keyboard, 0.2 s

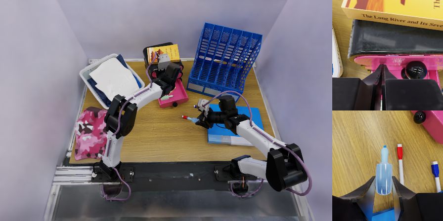R 164 855 415, -78 54 30, 33 -5 94, 26. L -35 803 672, -28 38 88, 96 3 29, 0. Camera 953, 0 87 48, 100 0 0

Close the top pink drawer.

R> a18 f4 w32 k3 e13 l1 x26 L> d2 r2 s9
